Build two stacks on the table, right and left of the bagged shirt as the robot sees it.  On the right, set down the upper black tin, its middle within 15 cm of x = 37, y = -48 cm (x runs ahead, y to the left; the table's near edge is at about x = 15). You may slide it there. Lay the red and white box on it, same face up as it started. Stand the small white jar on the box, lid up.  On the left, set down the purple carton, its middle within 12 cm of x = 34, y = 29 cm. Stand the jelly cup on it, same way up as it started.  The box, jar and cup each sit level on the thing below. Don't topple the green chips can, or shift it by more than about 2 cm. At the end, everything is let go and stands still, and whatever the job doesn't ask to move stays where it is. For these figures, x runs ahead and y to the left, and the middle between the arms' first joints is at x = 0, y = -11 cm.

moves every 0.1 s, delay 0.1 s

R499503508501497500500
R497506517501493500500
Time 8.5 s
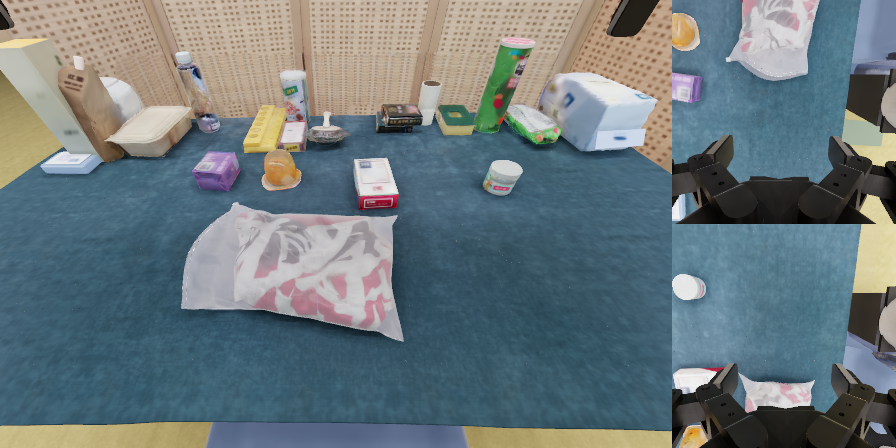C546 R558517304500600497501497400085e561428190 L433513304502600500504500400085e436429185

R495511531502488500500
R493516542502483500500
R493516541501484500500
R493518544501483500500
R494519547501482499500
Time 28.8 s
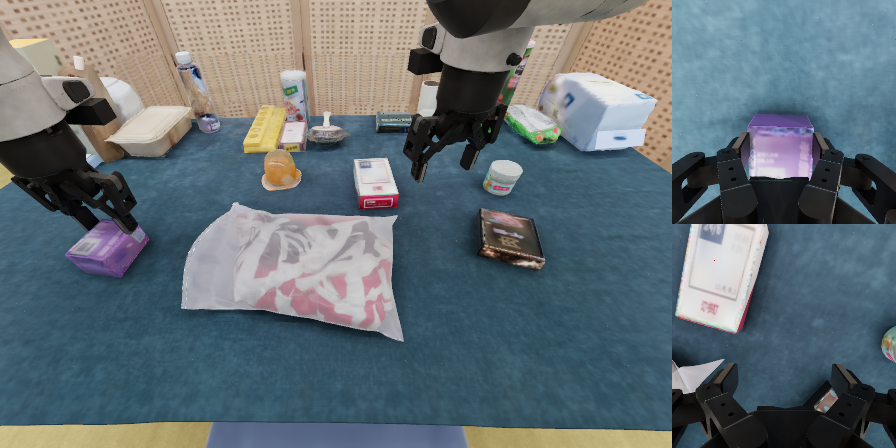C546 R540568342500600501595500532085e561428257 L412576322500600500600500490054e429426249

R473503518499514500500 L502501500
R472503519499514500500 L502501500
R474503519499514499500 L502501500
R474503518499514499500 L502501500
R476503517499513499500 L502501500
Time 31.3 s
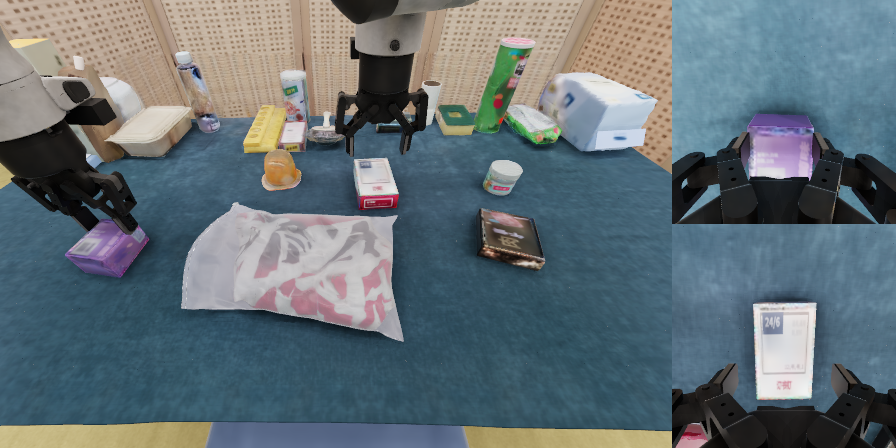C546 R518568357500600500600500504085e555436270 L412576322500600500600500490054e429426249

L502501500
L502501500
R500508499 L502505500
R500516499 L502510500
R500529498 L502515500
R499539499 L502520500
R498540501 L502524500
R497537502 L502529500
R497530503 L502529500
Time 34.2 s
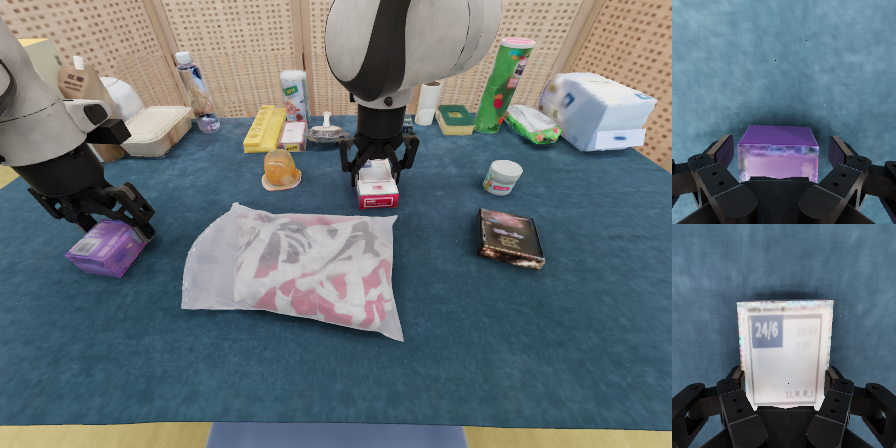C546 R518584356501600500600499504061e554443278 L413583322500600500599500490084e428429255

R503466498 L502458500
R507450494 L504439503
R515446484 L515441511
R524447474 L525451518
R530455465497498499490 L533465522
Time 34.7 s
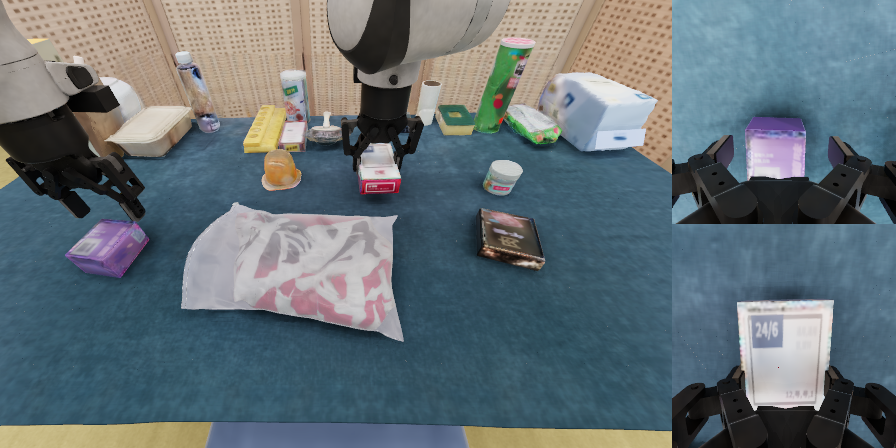C546 R520574359499600503600501502061e556439273 L415568325500600500600500490084e430425247

R535467457497498499490 L538481525
R537475454497498499490 L539492528
R538480452497498499490 L539497530
R528484460497498499490 L527501523
R527486462 L526503525
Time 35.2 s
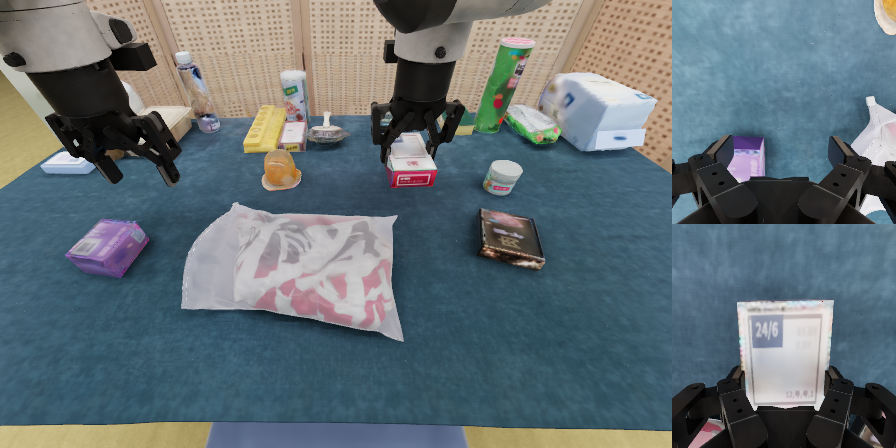C546 R533568349500600501600500502061e559431263 L430563334500600501599500490084e434424245

R528489462499499500490 L527503527
R532490459499500501490 L532503531
R526491466 L525502526
R528492465500502500490 L527502527
R530493465501503500490 L528502529
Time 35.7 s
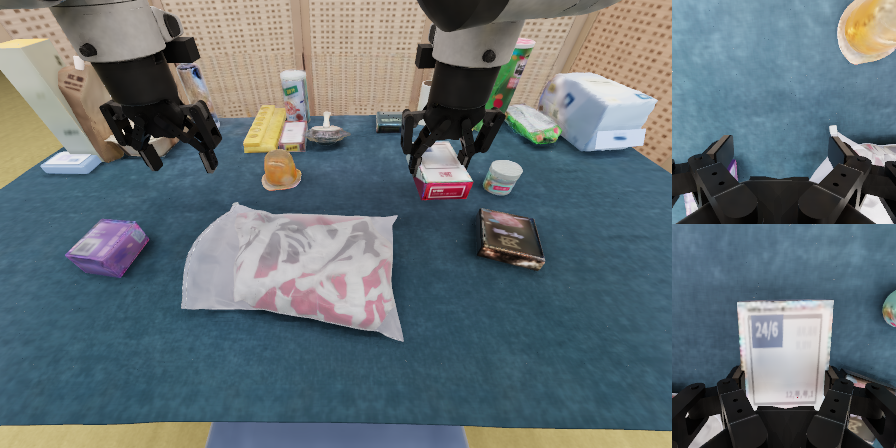C546 R542568341500600499600500500061e560428256 L441563342501600500600499490084e436427251

R534494462501505500490 L532502532
R527494468500504500490 L525502527
R528495468500506500490 L527502528
R528496468501508500490 L529502529
R531499465501510500490 L533502533
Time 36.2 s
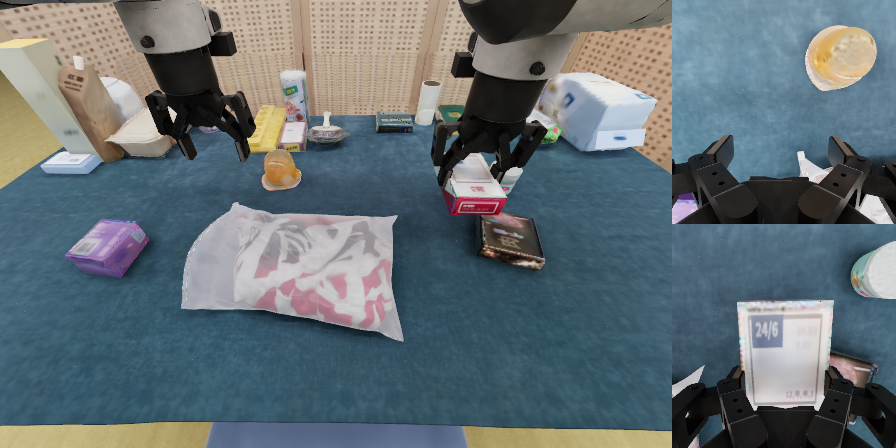C546 R552569333500600499600500491061e561426251 L452563350501600500600499490084e438430258

R525497470501508500490 L526501527
R522498472500509500490 L525502527
R518497475500509500490 L522502525
R515497477501509500490 L521502525
R514497478501509500490 L520501523
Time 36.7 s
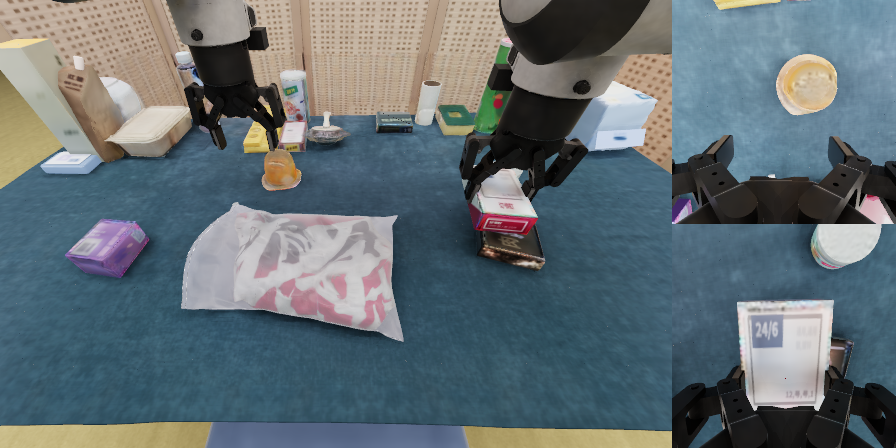C546 R561571327500600499598500480061e562425248 L462564358501600500600499490084e440433264

R512496480501508500490 L517501521
R508495482500506500490 L511501516
R506494484500505500490 L509501514
R505494485501505500490 L507500512
R505494485501505500490 L507500512
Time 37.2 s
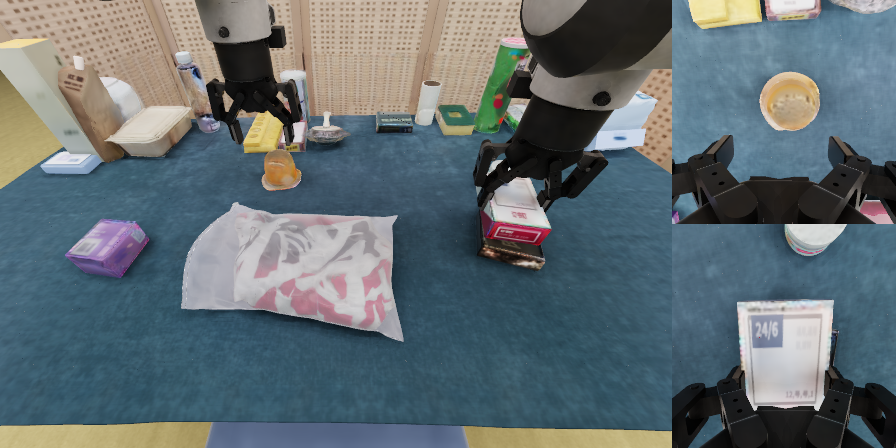C546 R564572324500600499597500474061e563425247 L467564362501600500600499490084e442436267

R506495485501505500490 L508499512
R507495485500505500490 L508499512
R507495485500505500490 L508499512
R505494487500504500490 L506500510
R502493488500503500490 L503500508
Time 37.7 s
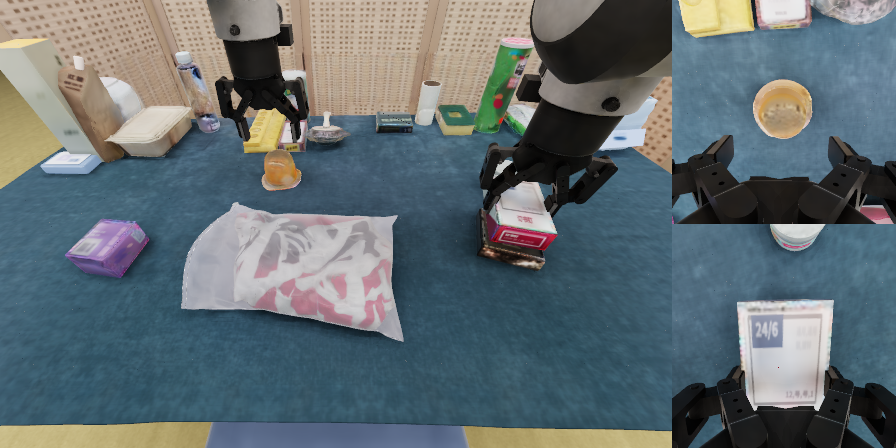C546 R566573323500600499596500470061e563425247 L470564364501600500600499490084e443437269

R501493489 L501500506
R500493489 L500499505
R500493489 L500499505
R500493490 L500499505
R500494492 L500500503
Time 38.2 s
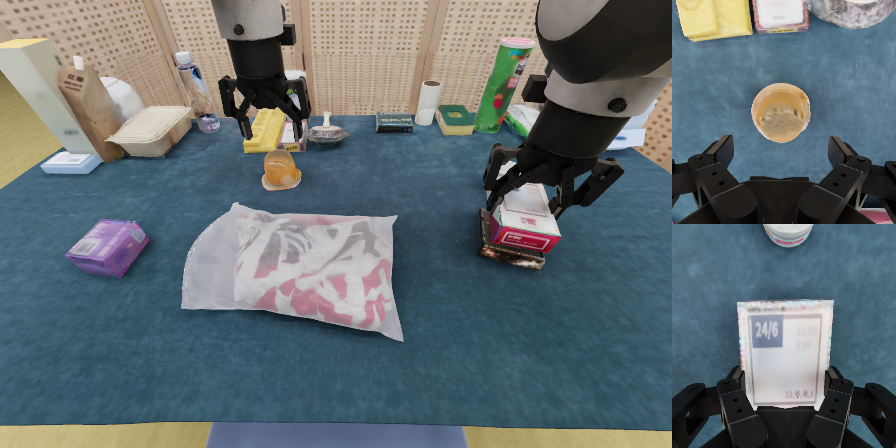C546 R567572321500600500595500468061e562424245 L471564365500600500600500490084e443437270

R499496495
R498498498
R498500500
R498502501
R499502501
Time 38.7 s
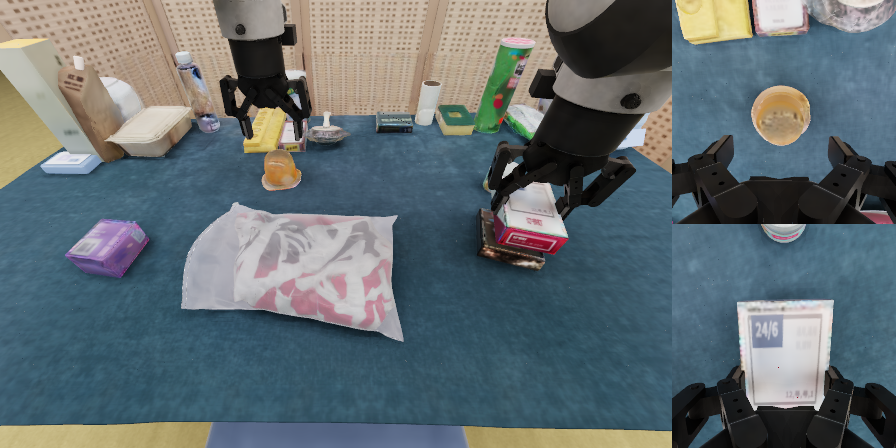C546 R567571320500600501595500468061e561423242 L470564366500600500600500490084e443438270

R500502501
R500502501
R500502501
R500502502
R501502502
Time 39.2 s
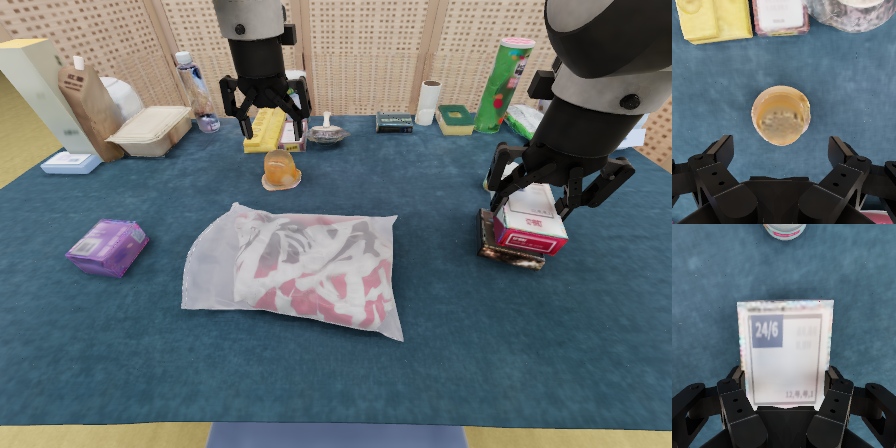C546 R566571319500600500595500468061e561423243 L470564366500600500600500490084e443438270

R501501502
R501501502
R500501502
hold
hold
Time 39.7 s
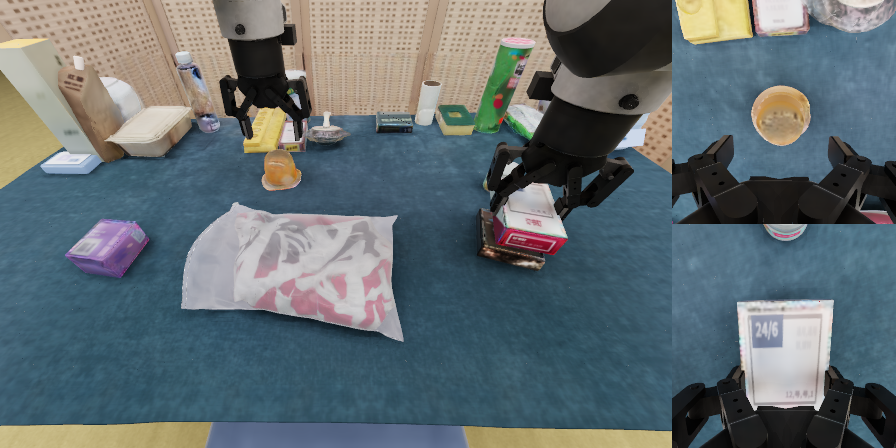C546 R567571320500600500595500469061e562424243 L470564366500600500600500490084e443438270

hold
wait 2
R501504500 L500508501
R501509500 L500516501
R502513500 L500529503
R503517501 L500539505
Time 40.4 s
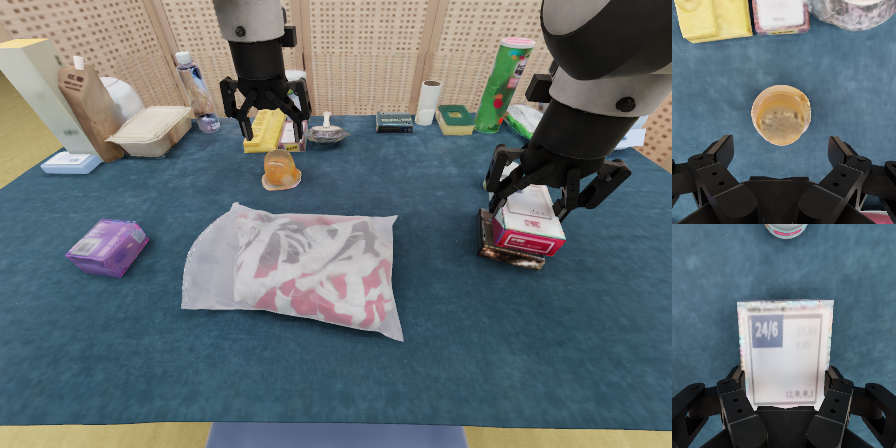C546 R566573319499600498595500469061e562424245 L470566365500600499599500490084e443439272

R503518503 L500541506
R504519504 L500539507
R504514504503501499490 L500532508
R504509505503501499490 L500526509
R503505505503501498490 L500516510
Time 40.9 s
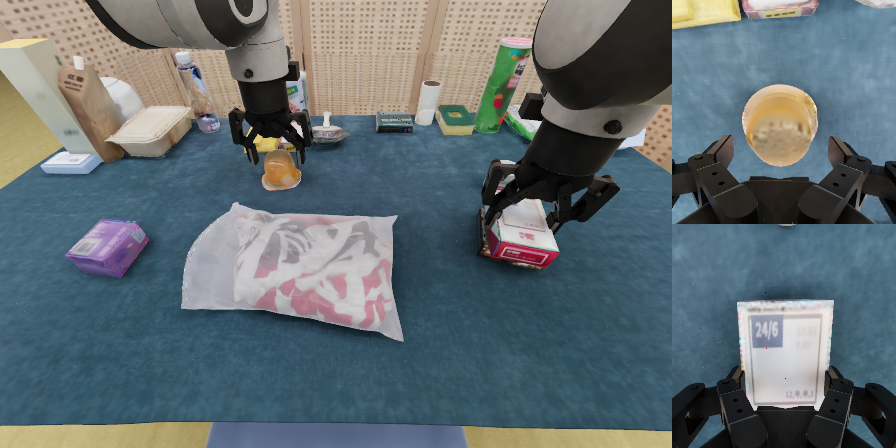C546 R567578319498600497595501469061e564425249 L470579365500600498599499489084e443444277

R503503504503501498490 L500510510
R502503504503502498490 L500505509
R502503503503502499490 L500503509
R501503502502501499524 L500503508503499501460
R500502500501501499524 L500503507502499501460
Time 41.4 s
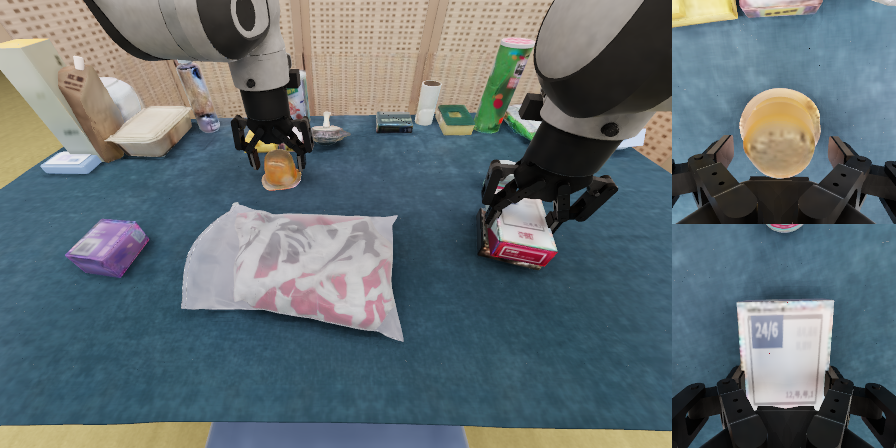C546 R567578320500600499595500469061e564426250 L470580366500600498599499490080e443445278

R500502499501500500524 L501504506502500500460
R499502498500500500518 L501503504501500500460
R499500498500500500509 L501502502501500500460
R499499498 L500503501500500500460
R499498499 L500503500500500500460
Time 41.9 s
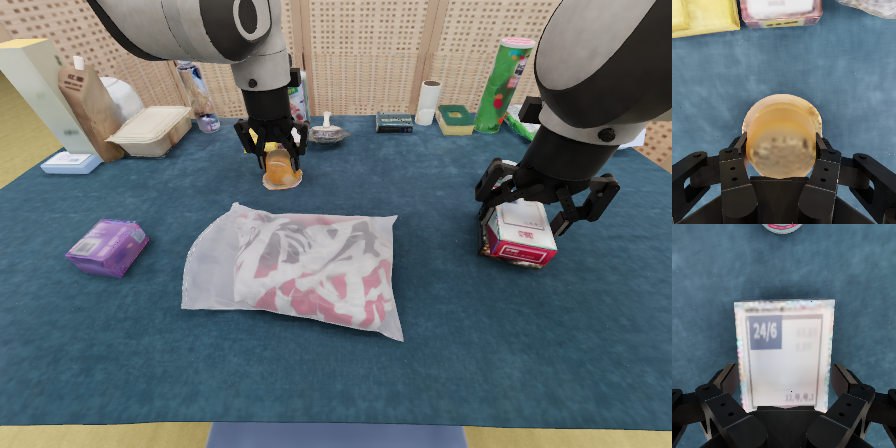C546 R567579320500600500595500468085e565426251 L470580367500600500599500490051e444445279

R499498499 L500503500500500500460
R500497499 L500503499
R500497499 L500503499
R501497499 L500503499
R501497499 L500503499
R501492499 L500493499
R500487499 L500484499
R500483500 L499469498
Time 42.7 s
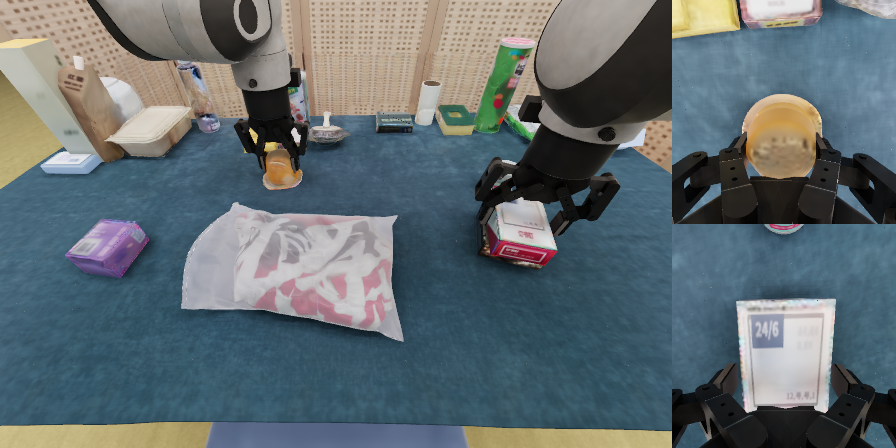C546 R567578320500600501595500468085e564426250 L470580367500600500599500490051e444445278

R500480500 L497454496
R499481499 L496446494
R499479500 L487443484
R499477502497498501500 L479445475
R499476503497498501500 L473452467
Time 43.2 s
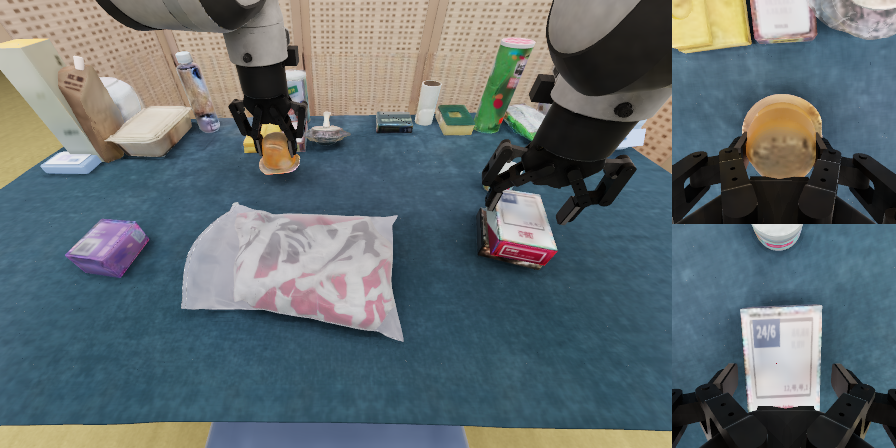C546 R569572321501600502594499466085e562424244 L469569369499600502600501490051e443441273

R500478510498497501500 L466464458497500498490
R501482515498497502500 L462474452497501498490
R502486518497497502500 L461480449497501498490
R503491522497498502500 L461484448
R505495526497498502500 L463485449
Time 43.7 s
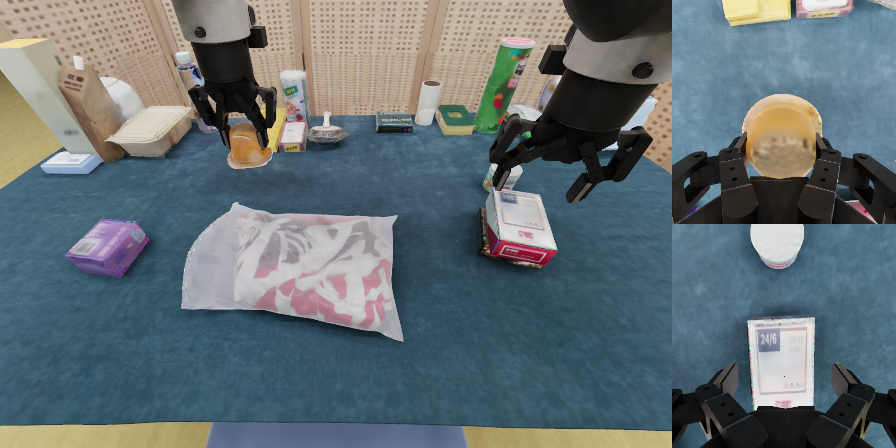C546 R570565326502600503594499466085e561423241 L456564359498600499600502491051e439433264

R507498528496498502500 L464485451
R509503530496498502500 L464485451501502498490
R511507531496497502500 L464485451501502498490
R512509531496497502500 L465486452501502498490
R512511531495497502500 L465487452
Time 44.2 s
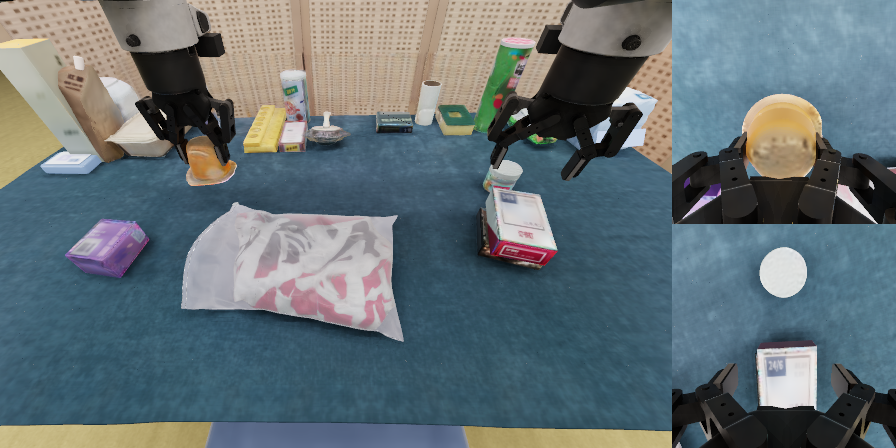C546 R572563335501600504594500466085e563424245 L442563346498600499600502491051e436428255

R512511531495497501500 L465488452501501498490
R512510531496497501500 L465489453501501498490
R512510531496497501500 L465490453501501498490
R511510530496497501500 L466492453501502497490
R511509529496497501500 L467493454502502497490
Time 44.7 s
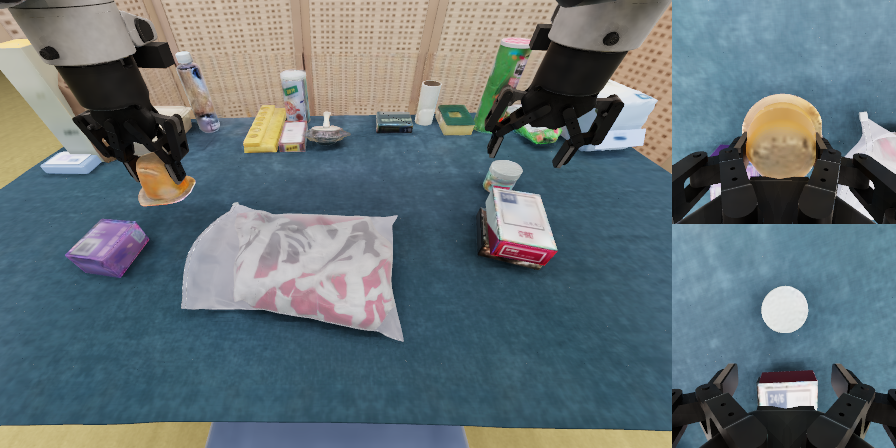C546 R575564345501600504594500466085e566427253 L428563334498600498600502491051e434425246

R510509525496497501500 L470493456502502498490
R509509521496498501500 L474493460
R508508517496498501500 L480493465
R507507513496497501500 L485493470
R506507511496497501500 L488493474
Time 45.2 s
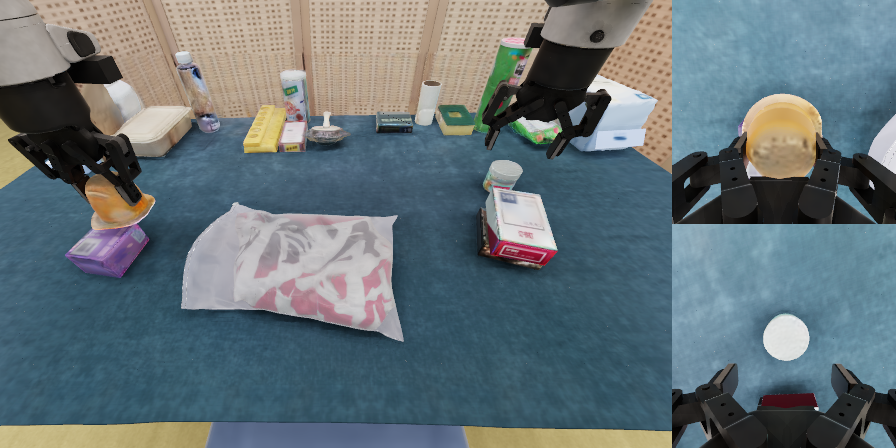C546 R577565351501600503594501466085e568429258 L417564324499600499600501491051e432423240

R505506508496497501500 L492492479
R505506508496497501500 L493492481
R506506508496497501500 L494492482
R506506508496497501500 L494493482
R506506509496497501500 L494493481
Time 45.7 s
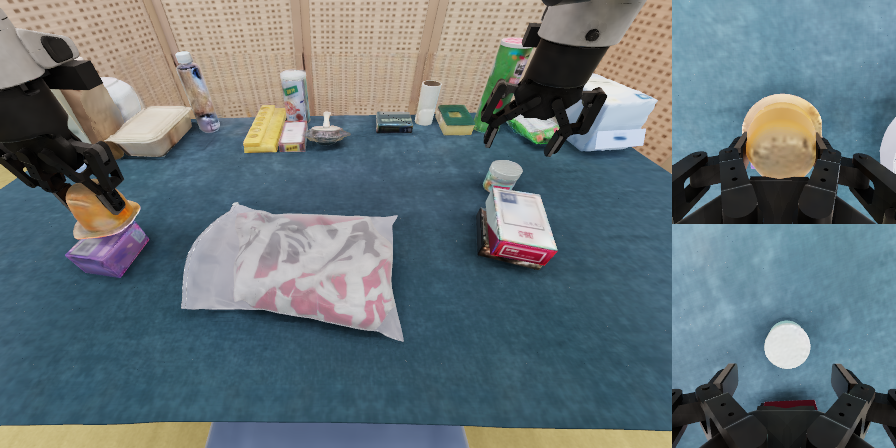C546 R577565353500600503594501466085e568430260 L414565321499600499600501491051e431423238

R506506509496497501500 L493493481
R506506508497497500500 L494493482
R506506506497497500500 L496493484
R505506504497497501500 L498492486
R504506504497498501500 L500492487
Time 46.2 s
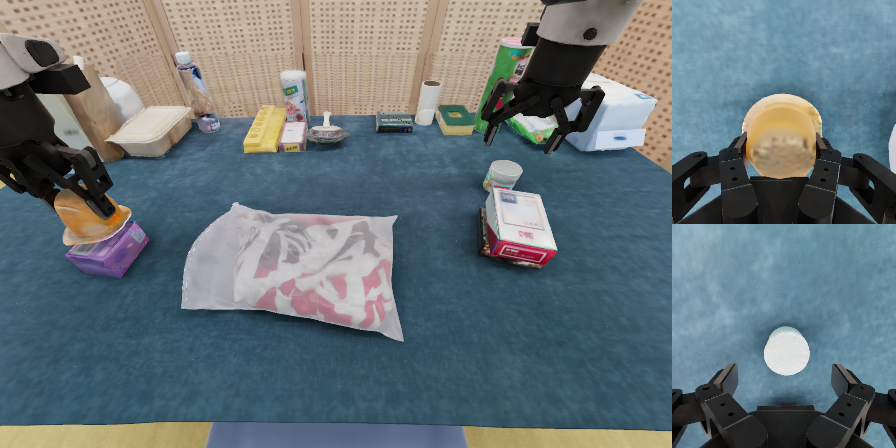C546 R578565355501600503594500466085e569431261 L411565319499600499600501491051e431423237

R503506504497497501500 L501492488
R503506504497497501500 L501492488
R503505503497498501500 L501492488
R503504502 L501493490
R501502501 L501493493
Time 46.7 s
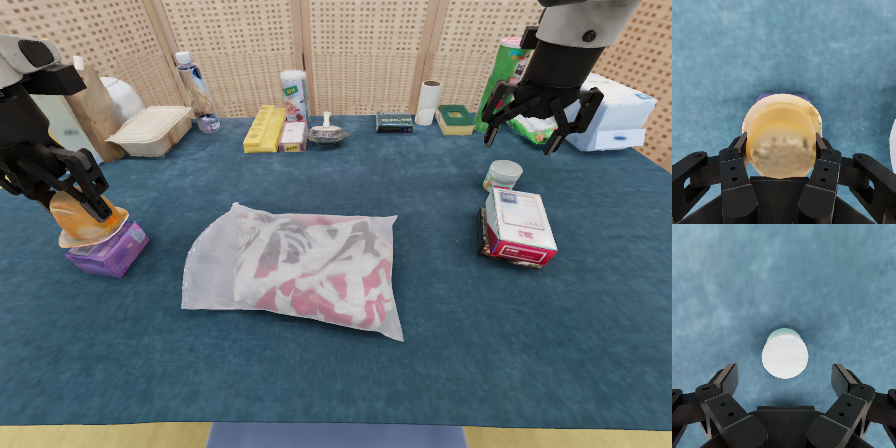C546 R579567356500600500595500468085e570432263 L411564316499600500599501490051e431422235

L502495497
R497499500 L502497499
R497498499 L503500501
R498498499 L502502501
R500499498 L501502501
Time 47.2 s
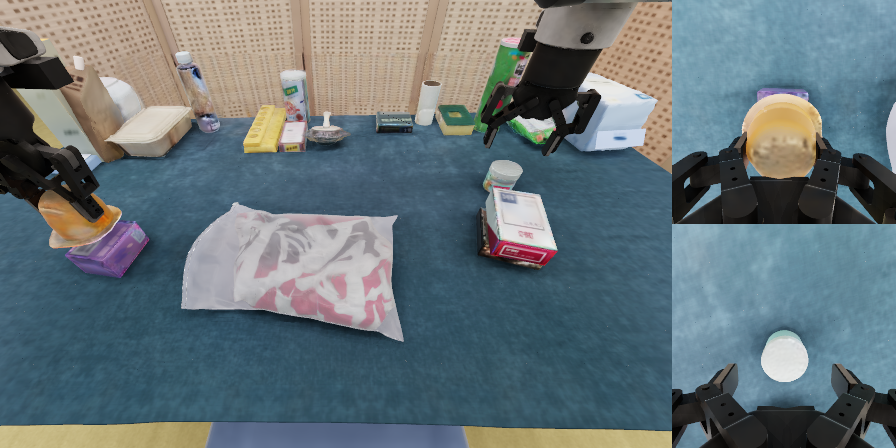C546 R579567356500600500595500468085e570433264 L412562315500600501599501489051e432422231

R501499498 L500502501
R501499498 L499502501
R500499498 L499502501
R499499498 L499502502
R499499498 L499502502
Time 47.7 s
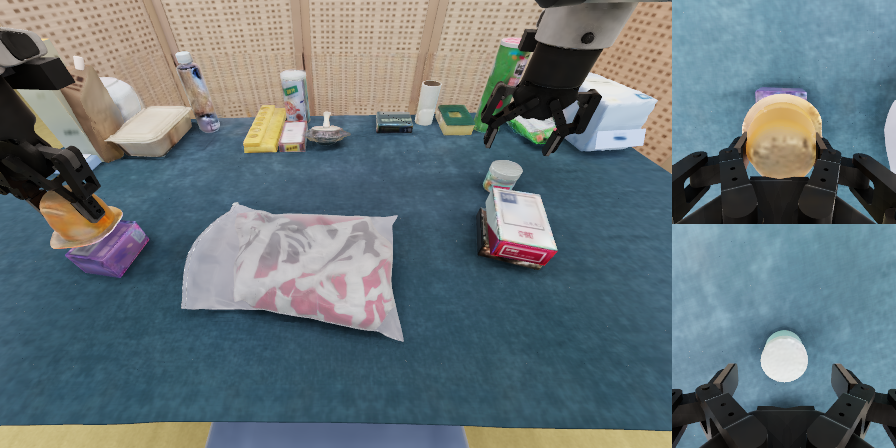C546 R579567356500600500595500468085e570433264 L412563315500600501599500490051e432422232

R499499498 L499502503
R500499498 L499501503
R500499498 L499500503
R500499498 L499500503
R500499498 L500499501
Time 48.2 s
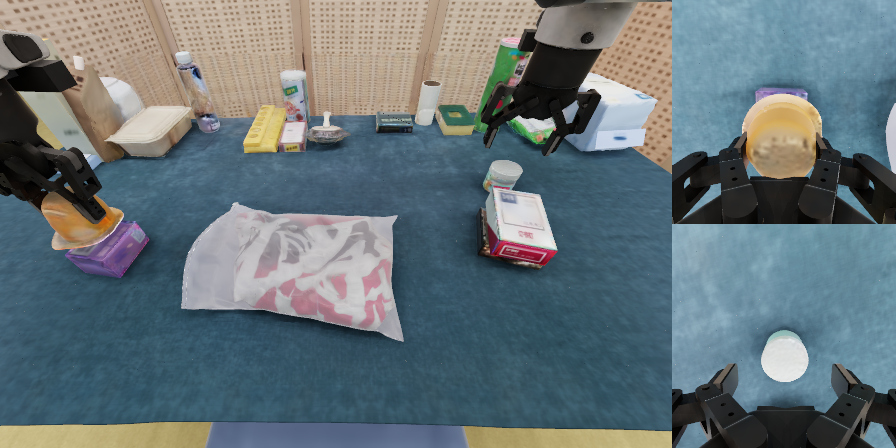C546 R579567356500600500595500468085e570433264 L412563315500600500599500490051e432422232

hold
hold
hold
hold
hold
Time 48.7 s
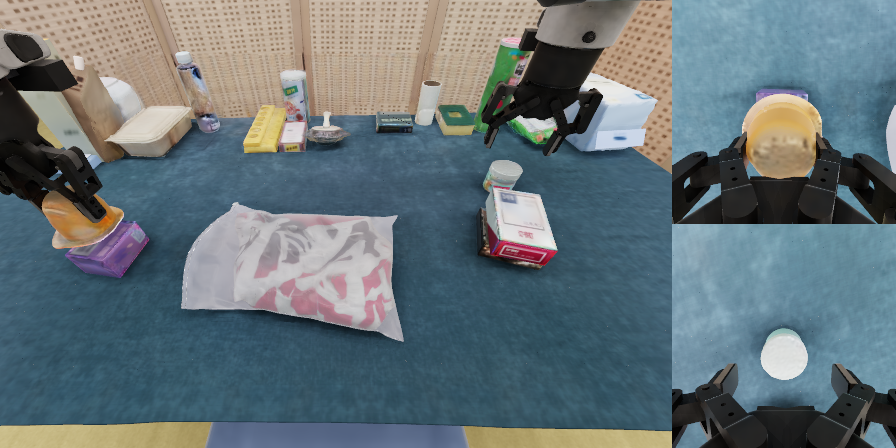C546 R579567355500600500595500468085e570433264 L412563316500600500599500490051e432422233

hold
R500509501 L500504500
R500517501 L500509500
R500529501 L500514500
R500540503 L500518501
R501543505 L500520503
R501542506 L500520503
R501536508 L500515504
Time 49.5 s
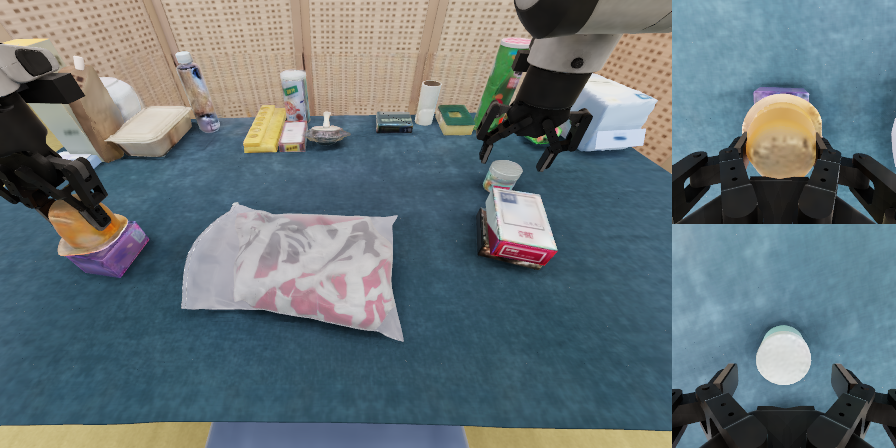C546 R578576353499600498595500468085e571435267 L412568315500600499599500490051e431422236

R501530509 L500510504
R501521510 L500505504
R501514511 L500503505
R501509512 L500502505
R502507512 L500503503
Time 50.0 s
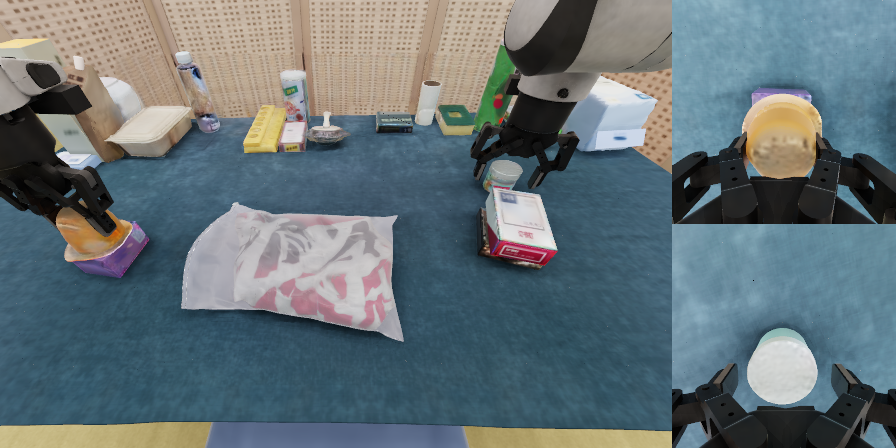C546 R578582353499600498595500468085e573438272 L411569315500600499599500490051e430423239

R501507510502500499460 L501503501501500500534
R501506507501500499460 L501502500500500500534
R501504504500500500460 L501502500500500500534
R501502501500500500460 L501501499500500500525
R501500500500500500460 L501500499500500500516
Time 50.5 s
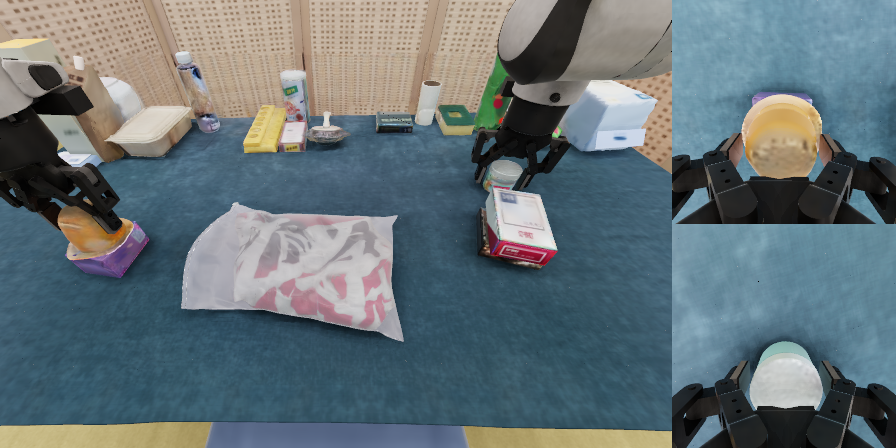C546 R579584356500600500595500468055e573440274 L411570316500600500599500490078e430423240

R500498499500500500460 L501500499500500500507
R500498499500500500460
R500498499500500500460
R500498499500500500460
R500498499
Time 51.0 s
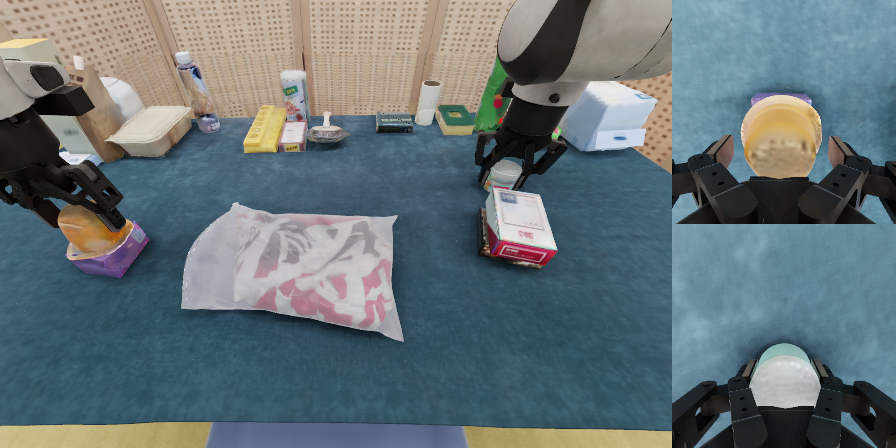C546 R579584356500600500595500468048e572439273 L412570316500600500599500489084e430423240

R500498499
R500498499
R500498499
R500490499 L500496499
R500481499 L500492499
R500467498 L500487499
R499455496 L500483499
R498455493 L500483498
R495452487 L500479497
R493452481498500502490 L500476497
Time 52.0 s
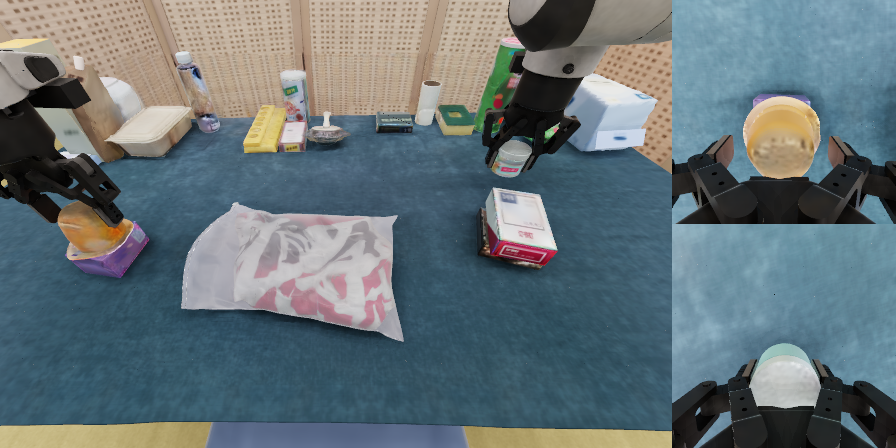C546 R580572358502600502595499468048e571435267 L412567317500600501599500489084e431423237

R492456478497499503490 L500476496
R488467465497499503490 L500474497
R485477453497498503490 L499473497
R484487448498498502490 L499474497
R483494442498498502490 L499474497
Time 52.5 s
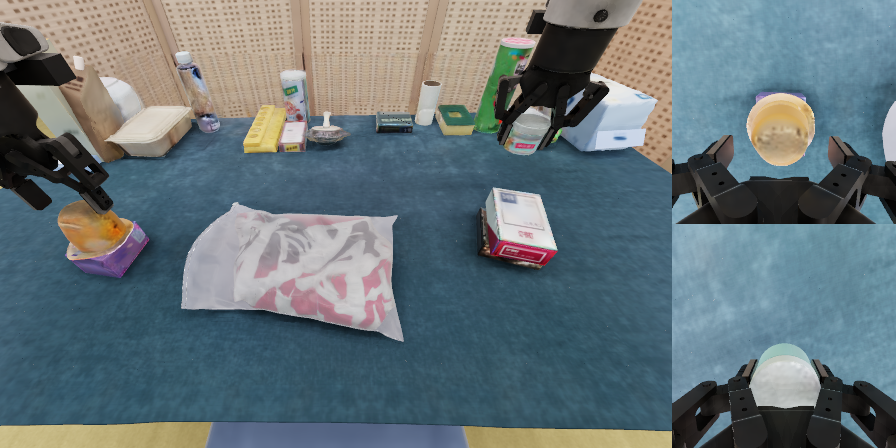C546 R577561351502600501594499467048e567428256 L412561317500600501599500489084e432422231

R482497441499498502490 L498474497
R483498445 L498475497
R485500451 L498478498
R487501457 L498482497
R488501464 L498485497
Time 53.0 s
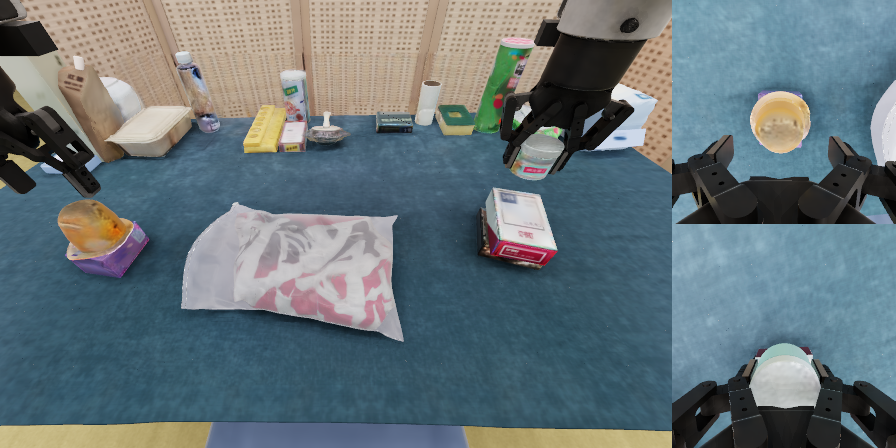C546 R572561334501600499594498467048e563424245 L412554317501600502599500489084e433421225

R489501470 L498487497
R490500476 L498489497
R492499482 L497490498
R493499485 L497490498
R493500487 L497490498
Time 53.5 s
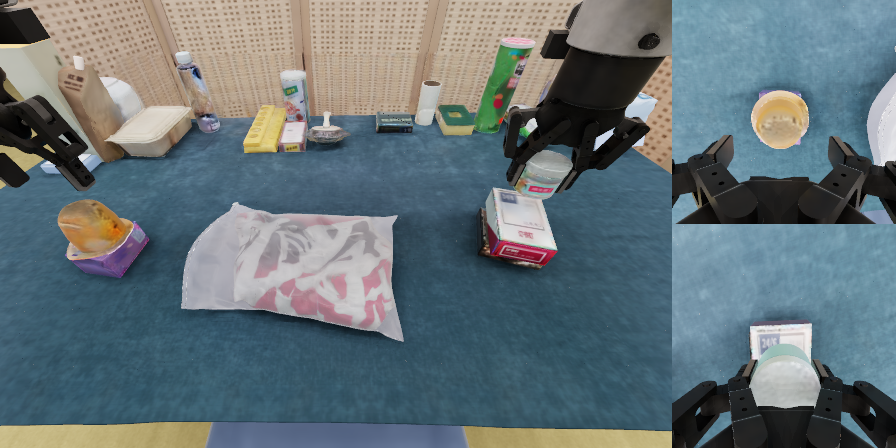C546 R570562326502600499594498467048e561423239 L412552317501600502599500489084e434421223

R492500487 L497489497
R492501486 L497489497
R492501486 L497488497
R493500488 L497489497
R494499491 L497491497
